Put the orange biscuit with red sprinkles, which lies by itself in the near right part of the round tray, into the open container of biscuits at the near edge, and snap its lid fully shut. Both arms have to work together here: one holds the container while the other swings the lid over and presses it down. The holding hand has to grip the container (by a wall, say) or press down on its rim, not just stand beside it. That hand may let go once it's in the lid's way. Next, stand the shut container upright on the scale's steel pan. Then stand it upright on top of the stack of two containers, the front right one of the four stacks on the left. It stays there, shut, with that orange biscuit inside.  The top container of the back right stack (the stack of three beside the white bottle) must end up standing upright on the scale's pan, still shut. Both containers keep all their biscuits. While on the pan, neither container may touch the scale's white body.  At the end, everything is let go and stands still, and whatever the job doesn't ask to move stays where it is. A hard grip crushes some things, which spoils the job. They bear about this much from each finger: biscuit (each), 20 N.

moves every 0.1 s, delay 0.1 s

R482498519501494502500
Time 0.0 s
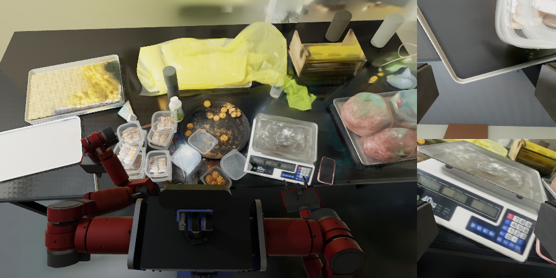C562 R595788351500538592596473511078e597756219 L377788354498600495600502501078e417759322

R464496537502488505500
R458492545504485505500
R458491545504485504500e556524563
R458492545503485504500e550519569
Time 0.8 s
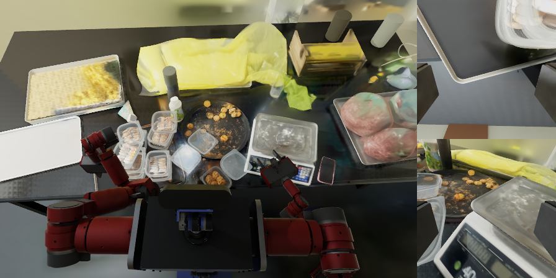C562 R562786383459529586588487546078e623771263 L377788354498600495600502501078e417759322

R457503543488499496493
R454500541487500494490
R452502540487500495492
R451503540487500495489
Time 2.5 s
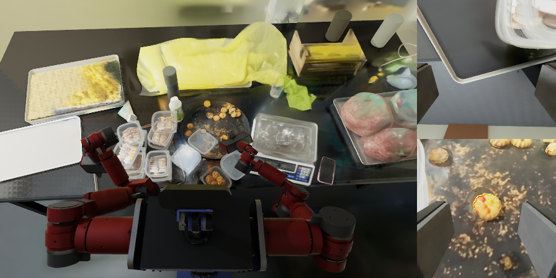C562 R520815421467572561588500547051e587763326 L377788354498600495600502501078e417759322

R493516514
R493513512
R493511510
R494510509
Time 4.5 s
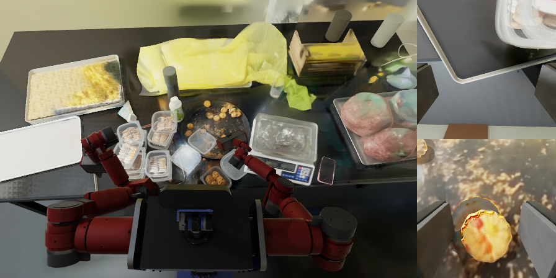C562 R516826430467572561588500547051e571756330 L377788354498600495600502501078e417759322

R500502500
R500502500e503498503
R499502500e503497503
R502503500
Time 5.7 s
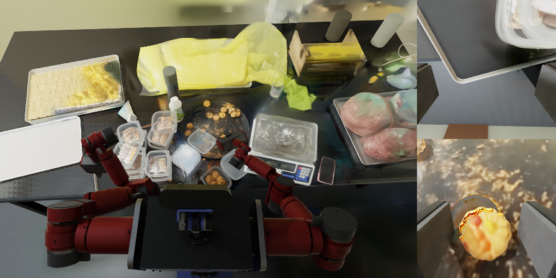C562 R515826430467572561588500547051e572754331 L377788354498600495600502501078e417759322

R500500500500500500485
R500500500500500500485
R500500500500500500494
hold
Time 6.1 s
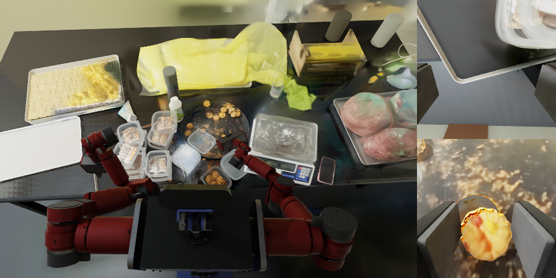C562 R515826430467572561588500547039e572755331 L377788354498600495600502501078e417759322

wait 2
R501496497
R503491495
R508485490
R510480485
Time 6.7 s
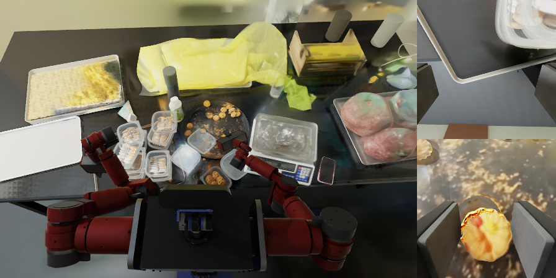C562 R515823428468572561588500547039e577756331 L377788354498600495600502501078e417759322

R512478483
R512477482
R508487490
R503497498
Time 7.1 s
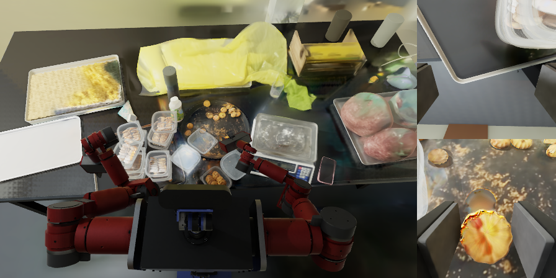C562 R519814421467572561588500547039e590759330 L377788354498600495600502501078e417759322

hold
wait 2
R494495481501494501500
R487491462501488501500
R487492456500487501500
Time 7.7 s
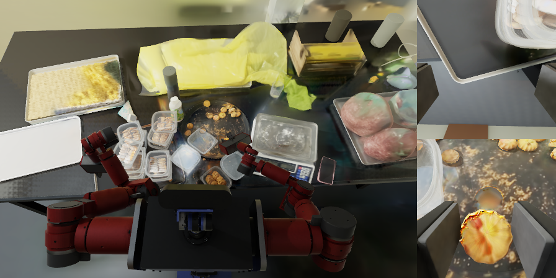C562 R517812415463571560585500553039e594760328 L377788354498600495600502501078e417759322

R487491456501487501500
R487491456501487501500
R487492455501487500500
R488495456501488500500
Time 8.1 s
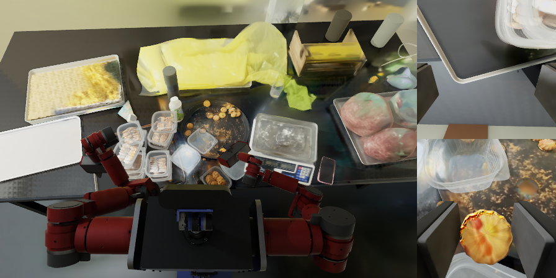C562 R511808397451570552573500569039e602763323 L377788354498600495600502501078e417759322

R488498456500488501500
R490501460500493500500
R493503464
R492506463
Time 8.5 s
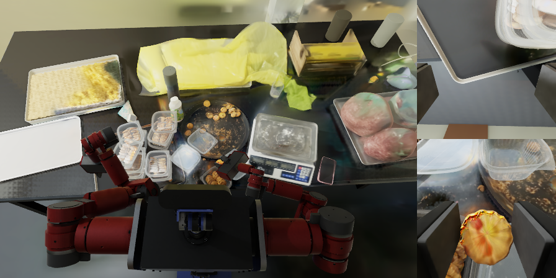C562 R506807379445569546564499577039e606766317 L377788354498600495600502501078e417759322

R492509463
R492510463
R493509463
R496506478
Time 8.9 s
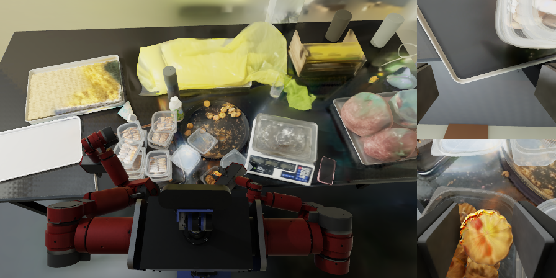C562 R504810365445569546564499577039e606771309 L377788354498600495600502501078e417759322

R498503493
hold
hold
R499507500 L500500500500500500460
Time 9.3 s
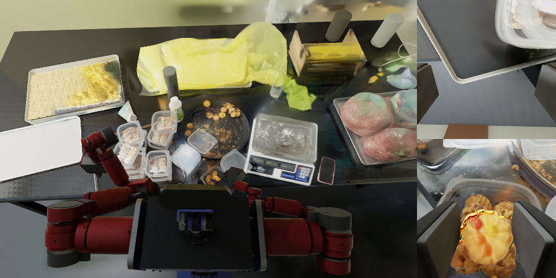C562 R503811361444569546563500577039e605773306 L377788354498600495600502501078e417759322

R498515500 L500500500500500500460
R498517500 L500500500500500500465
R498516500 L500500500500500500483
R499512500 L500500500500500500492
